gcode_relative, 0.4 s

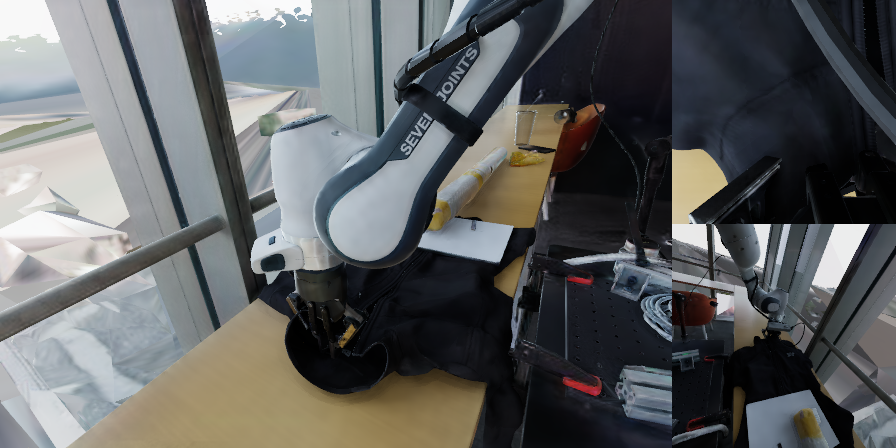R 594 278 34, 0 0 -100, -100 2 0, 19. Camera 334 568 427, 55 -72 -42, -81 -57 -9

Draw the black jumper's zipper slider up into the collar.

G91 G1 X0.4 Y-0.7 Z3.1 A0.3 B0.0 C0.0 S39.4
